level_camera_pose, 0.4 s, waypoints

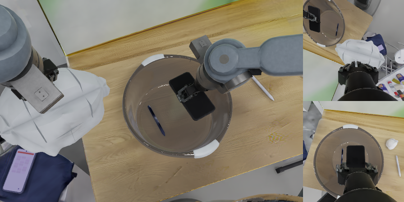R 127 753 372, -11 97 20, 88 0 48, 82. L -241 538 282, -15 95 29, -71 10 -70, 11. Camera 948, 0 91 42, 100 0 0
R532688343489597520588500548082 L440634320485595529429510430011

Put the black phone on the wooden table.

R572687340488597520588500548040 L440634320485595529429510430000
